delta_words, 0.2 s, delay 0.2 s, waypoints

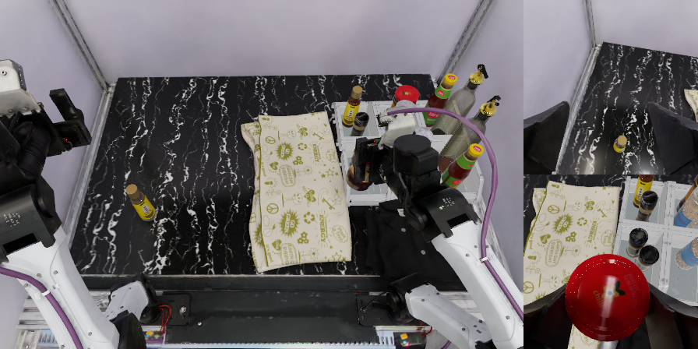R 224 695 454, -18 44 88, 98 2 19, 66. L -372 491 409, -21 20 96, 98 -1 21, 86. Camera 953, -2 86 51, 100 2 0

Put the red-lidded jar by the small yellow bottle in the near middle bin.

R right 114 down 18 away 20 tipnear 5 cw 17 tipright 2 close 41 L away 1 ccw 1
